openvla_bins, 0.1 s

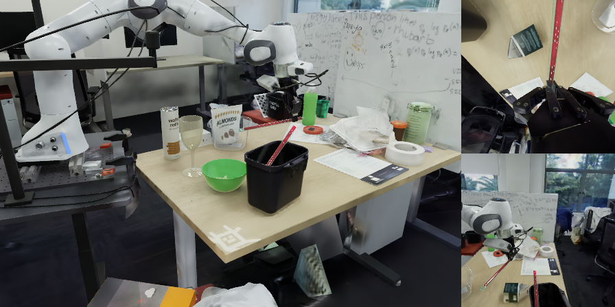R 237 -133 1321, 20 88 44, -24 -39 89, 11. Camera 561, 0 -92 -39

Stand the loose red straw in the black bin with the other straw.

130 122 111 130 124 121 30
